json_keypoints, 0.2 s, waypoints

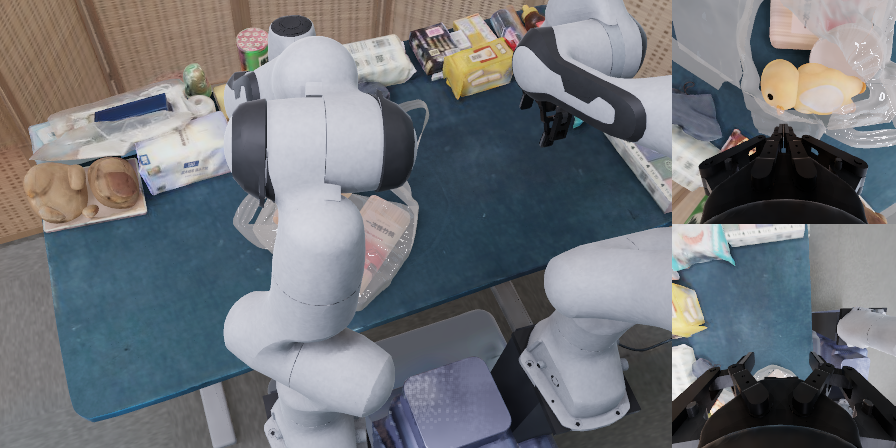R 330 -252 304, -2 0 -100, -100 2 2, 85. L 518 150 136, 0 1 -100, -73 69 1, 1. Camera -339 299 1254, 50 -13 -86, -26 -97 0
{"right": {"points": [332.3, -251.8, 424.4, 382.1, -253.4, 303.3, 277.2, -251.4, 305.6]}, "left": {"points": [518.2, 149.4, 255.6, 510.0, 157.4, 135.7, 525.5, 142.8, 135.5]}}

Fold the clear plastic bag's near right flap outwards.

{"left": {"points": [499.7, 148.7, 288.6, 491.7, 156.0, 168.7, 506.6, 142.5, 168.6]}}
